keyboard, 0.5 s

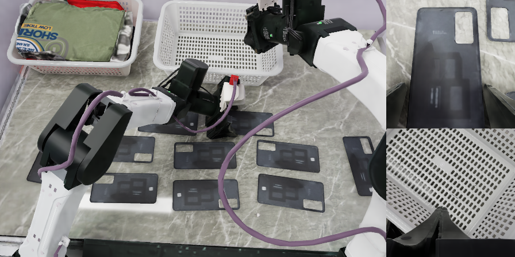R 138 524 521, -46 54 70, 82 -3 57, 2. L 118 683 379, 92 39 -5, -6 2 -100, 84. Camera 702, 0 89 46, 100 0 0

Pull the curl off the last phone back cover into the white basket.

R> a20 f65 w34 k7 e4 l2 x2 L> a3 r33 w4 i3 q1 l1
